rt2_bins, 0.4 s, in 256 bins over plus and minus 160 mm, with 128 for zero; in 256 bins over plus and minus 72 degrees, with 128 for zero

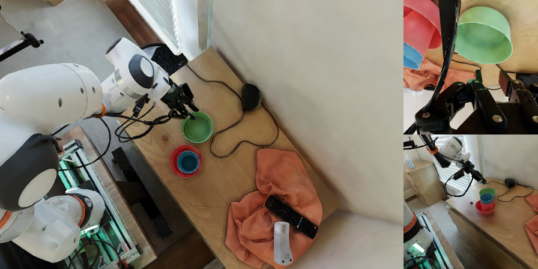R 505 71 113, 31 -66 -69, 73 63 -27, 32. Camera 408 -140 1065, 9 14 -99, 85 -53 0

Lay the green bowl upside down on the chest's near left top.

0 140 129 126 122 120 120 163
